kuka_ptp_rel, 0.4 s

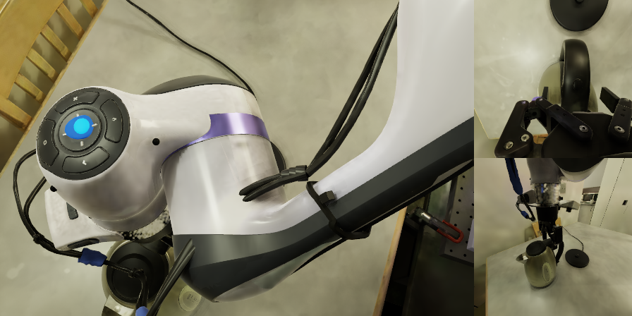R joints 16 30 16 -96 -10 125 -50, 586 330 188, -1 0 -100, -99 12 1, 87. Camera 445 410 803, 13 -34 -93, -93 -36 0

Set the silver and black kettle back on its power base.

PTP_REL {A1 -0.01, A2 0.06, A3 0.02, A4 0.10, A5 -0.02, A6 -0.04, A7 0.01}
GRIP(87.5)
